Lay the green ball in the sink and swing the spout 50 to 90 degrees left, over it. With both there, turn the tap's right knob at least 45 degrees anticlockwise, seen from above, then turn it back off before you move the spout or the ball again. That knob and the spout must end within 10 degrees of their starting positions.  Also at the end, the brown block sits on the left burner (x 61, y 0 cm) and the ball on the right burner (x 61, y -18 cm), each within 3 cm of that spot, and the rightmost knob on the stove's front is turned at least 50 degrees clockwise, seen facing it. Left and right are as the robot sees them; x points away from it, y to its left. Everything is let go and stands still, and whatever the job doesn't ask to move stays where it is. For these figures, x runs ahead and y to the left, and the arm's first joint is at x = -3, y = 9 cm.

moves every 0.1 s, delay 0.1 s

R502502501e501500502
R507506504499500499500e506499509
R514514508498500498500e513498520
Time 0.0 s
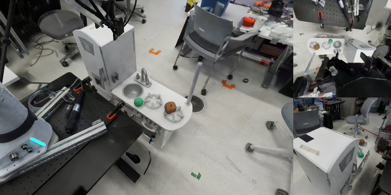C551 R460586402484595526418473550087e392479307

R524524514497500497500e521498533
R534535521495500496500e531500548
R542547527493499495500e540503563
R548558531492499494500e548509574
R552571533491498494500e555517582
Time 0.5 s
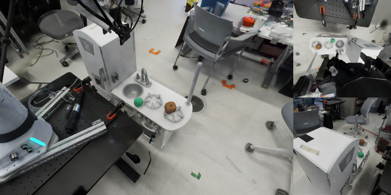C551 R469597406489597522418479552087e400480319

R553583533491497494500e560526587
R553593532491496495500e563537588
R550603530491495495500e563549588
R544610527492494495500e561559584
R537616524493494495500e558569579
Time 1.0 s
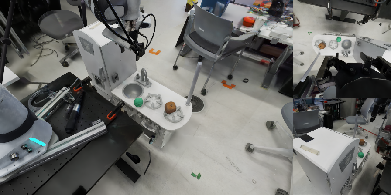C551 R483629414495599511415490552087e418491346

R529620520494494495500e554577571
R522620514495494496500e549582562
R516617509496494497500e544584552
R511611504497495498500e538584542
R507601501498495498500e532580533
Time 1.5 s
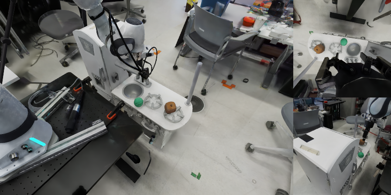C551 R487672415499600502412498547087e434515368

R504589499499496499500e526573524
R502575499500497499500e521563517
R503558501501497499500e516551511
R505539504e512536506
R507521507e508522502
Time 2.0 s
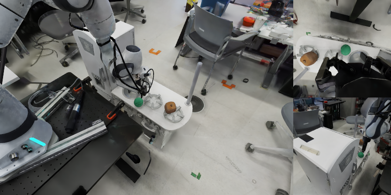C551 R484700411499600498410500544087e440536376

R508509509
R508502509
R507501508
R506501507
R505502505
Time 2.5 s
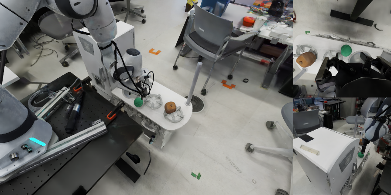C551 R485701413500600499410500543087e441539377

R503502503
R501503501
R500502501
hold
hold
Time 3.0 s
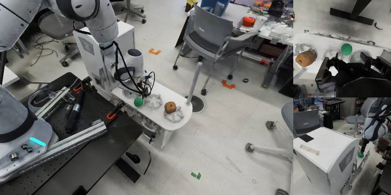C551 R486702413500600500410500543087e442540376

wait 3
R500506499
R501512500
R503527501
R504539502
R505545502
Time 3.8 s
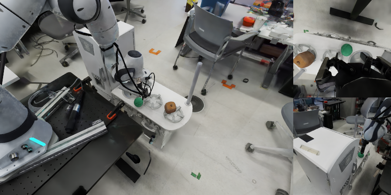C551 R486706413500600500410500543087e443545377

R505546502
R505537503
R505527504
R505515505
R504507505
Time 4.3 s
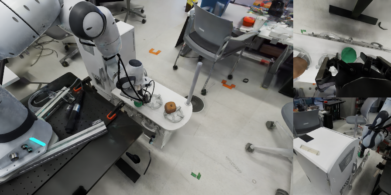C551 R487719413500600499410500543087e444556378

R503502504
R502500503
R501500501500501500460
R500501499499500500460
R499501499499500500460
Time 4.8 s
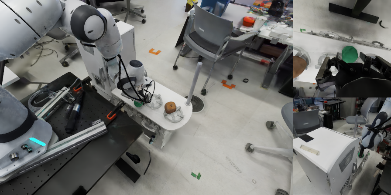C551 R488719414500600500410500543074e444557378

R499501499499500500460
R499500499499500500460
R500500499499500500460
R500500499499500500460
R499500499499500500460
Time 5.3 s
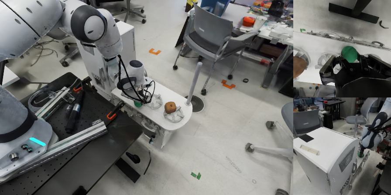C551 R488720414500600500410500543053e444558378

R499500499499500500460
hold
hold
hold
hold
R500494500
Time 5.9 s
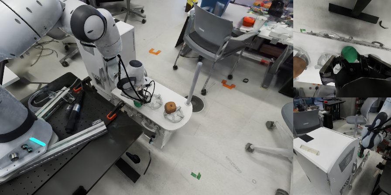C551 R487720414500600500410500543053e444557378

R500487501
R499472504
R498457506
R496454505
R493455501
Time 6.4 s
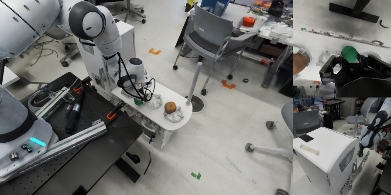C551 R489714417501600500410501543053e443554379

R492466496
R491477492
R492485491
R493489491
R494490492
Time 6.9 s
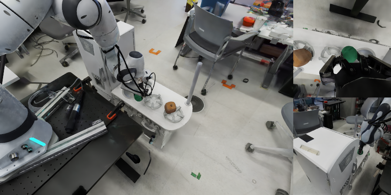C551 R488709418501600500410501543053e441548379

R494490493
R495490495
R497491497
R498494499
R499498500
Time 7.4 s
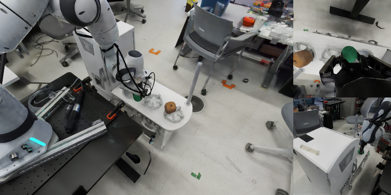C551 R487706416500600499410501543053e441545378

hold
R500503501
R501503502
R501503502
R501503502
R501503502
R501503502
R501503502
R502503502
R502503502
R502503501
R501503504502498500490
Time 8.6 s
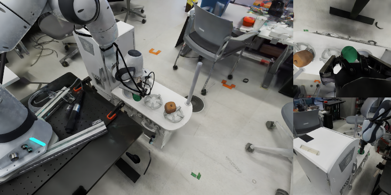C551 R486705416500600499410501543053e441544378

R499503507502495500490
R496503515505489501490
R493503521507483501490
R492503526509479502490
R491504527510477502490
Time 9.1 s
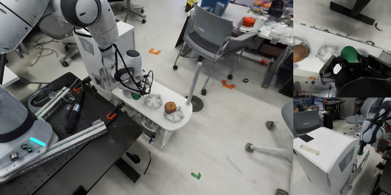C551 R483706421500600505405498530053e443545377

R491504528510476502490
R491504529510475501490
R491505530510475501490
R490505531511474501490
R491509530510476501490
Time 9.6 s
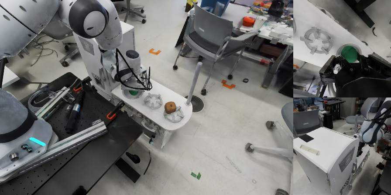C551 R478707432494599516400494499053e449549372

R492513529510477501490
R494523526508481501490
R495532525507484501490
R497542521504489501490
R498549519503493501490
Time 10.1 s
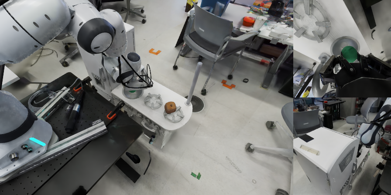C551 R475713441489597524403495476053e453559368

R500544515501495501490
R500545514501496501490
R501546515
R500540515
R500534514
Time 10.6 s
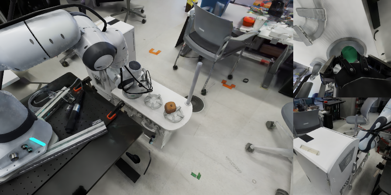C551 R474728444488596525404495474053e452574369

R500522511
R501513509
R501506507499498500522
R501502505499498501522
R499502504499498501522
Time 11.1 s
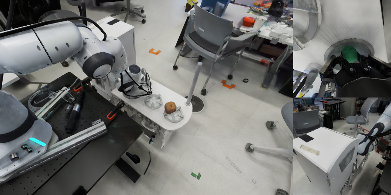C551 R474733446489596526404496474060e449582369

R498502502499498501515
R498502502499498501506
R498502501
hold
hold
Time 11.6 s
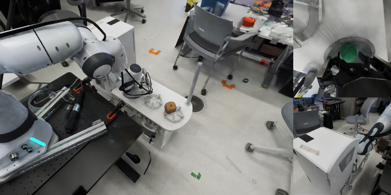C551 R474733447487596525404495472075e449582370

hold
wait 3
R501489496
R502478493
R504456486
R504436479
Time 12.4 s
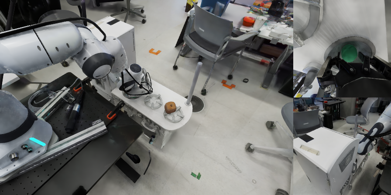C551 R475732447488596525404495472075e450578369

R505420475
R500433476
R498430475
R498428477499500501495
R500422479499500501495
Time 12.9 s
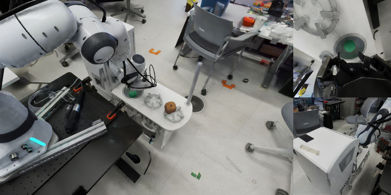C551 R480711444488596525404496472073e455559366

R505416484499500501492
R507414487498500501495
R511423494495499501490
R515434501493498500494
R516454509491498499489
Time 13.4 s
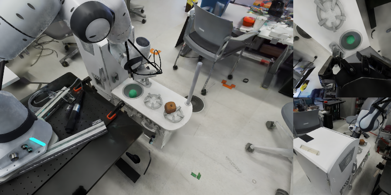C551 R488684446488596525405497468058e454541364

R516473513490499498493
R516487515490499497493
R515496514491499496500
R514500511493500497500
R514504509494501497500
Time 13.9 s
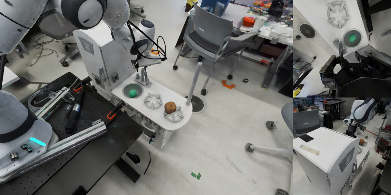C551 R492676453490598515407496464051e450537368

R514506506495501498500
R513506505495501498500
R512505505495501498500
R512504505496502497500
R511504506496502497500
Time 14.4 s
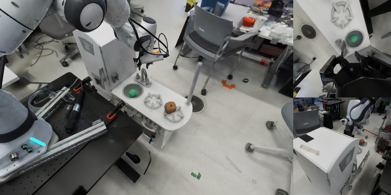C551 R496677456491599511408495462051e448541371

R510504505496502498500
R508503503496502498500
R507503501497502498500
R506502499498502498500
R505502497498503499500
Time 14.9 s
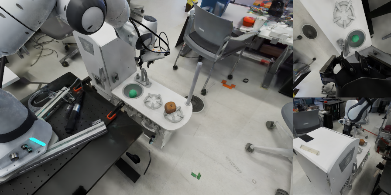C551 R497677458492599509408496461051e447544373

R504502496498503499500
R504501496498503499500
R503501497498502499500
R501501498
R500500500
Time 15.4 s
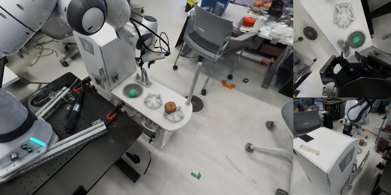C551 R498678457492599507407496463051e447545373

hold
hold
hold
hold
R501509499500500500493
R501518499500501500493
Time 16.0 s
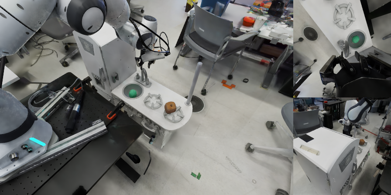C551 R498678457493599507407496463049e447546373

R501532499501501500485
R502543500501501500489
R500535501502506500483
R498523504502511501491
R494510505503518502493
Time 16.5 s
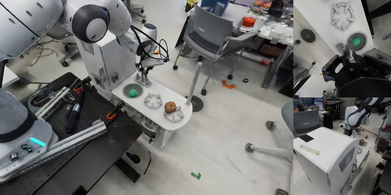C551 R497690455491599505406493468024e448552374

R491500506503523503500
R488497506503527504500
R484497504503528505500
R482497502503529505500
R480496500502529506500
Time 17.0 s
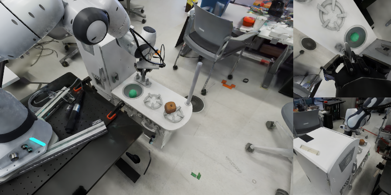C551 R494691457489599510401489498024e447554375

R480494499501529506500
R481492499501528507500
R481490500501528507500
R482490500500529507500
R482490501500529507500
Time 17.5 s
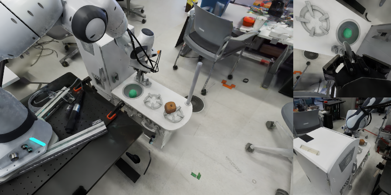C551 R488692460484598514407480532024e445553376

R483490502499529507500
R484491503499529507500
R485491504498529507500
R488491503499525505500
R490491502499521504500
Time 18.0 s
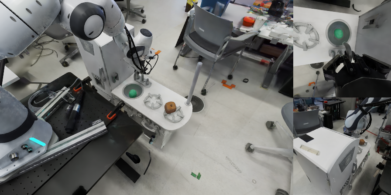C551 R483692463481597518426474562024e443553378

R494492499500514502500
R496492496500508501500
R498492494500505501500
R499492494501504500500
R499492494501503500519
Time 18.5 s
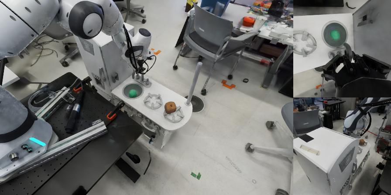C551 R482692464481596518433473569024e442552379

R498492494501503500519
R497493493500502500515
R495497492499501500507
R495500492
R495503494
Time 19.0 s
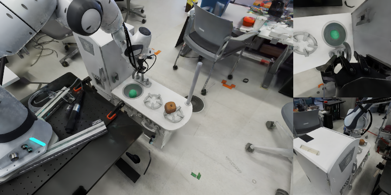C551 R482689464482596520435473571044e442550379

R497503497
R499503499
R501501501
R502500502
R502500502
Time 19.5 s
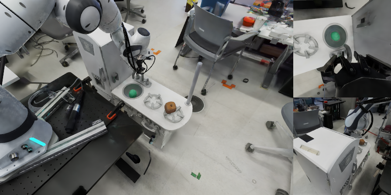C551 R481689462481596519435473571044e441548379

R502489502
R503477501
R511466494
R517459486
R525471476500499502495
R529486470500498503495
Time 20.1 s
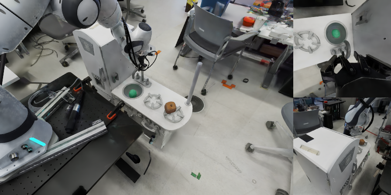C551 R487680462484597521435474571042e443543377

R528499470501498503500
R527514473504496501500
R524524478507494500500
R514522489507495500500
R511532498511494498500
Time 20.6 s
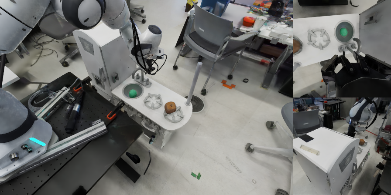C551 R499681451484596523432472568038e448542371

R509541504515492496500
R506535507513493497500
R505541508514494497500
R507542513514494496500
R508536516513495497500
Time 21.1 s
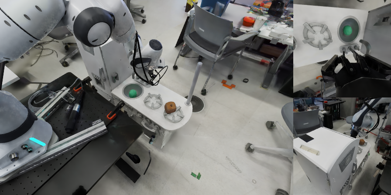C551 R499693449486593534425468558038e454551367

R508535519510497497500
R508533521508499498500
R507530522507499498500
R506527522506499498500
R507524519506500498500
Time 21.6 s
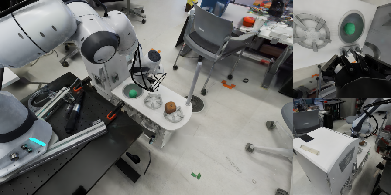C551 R498703453486591540423465553038e456562365

R508520517505500498500
R508518516504500499500
R508516515503500499500
R507515514503500499500
R505515513
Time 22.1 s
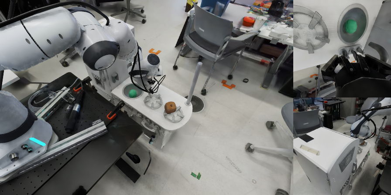C551 R499708456487590542423465552038e455568366

R505515512
R505512510
R505510508
R505508507
R506507506
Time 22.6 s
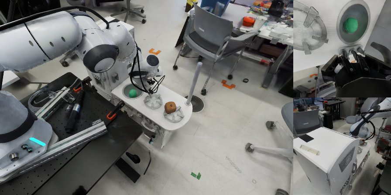C551 R498710457487590542422465552038e454572367

R505506506
R505506506
R505505505
R506503505
R506500504
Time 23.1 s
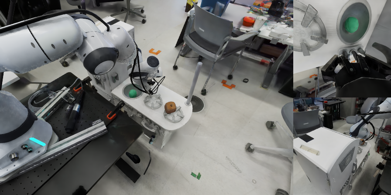C551 R499712458487589543423464552038e454574367

R504498503
R502497501
R500498500
hold
R499499498
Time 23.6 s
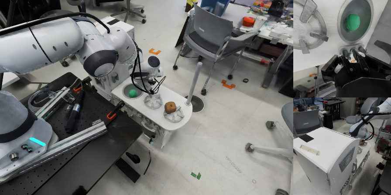C551 R500712459487589544422464551038e453576366

R499499498
R499499498
R499499498
R498499499
R498499499
R498500499
R498500499
R499500498
R499499499
hold
R499499499500500500488
R498498500500499500488
R498498500500499500478
R499498500500499500486
R500498500500500500487
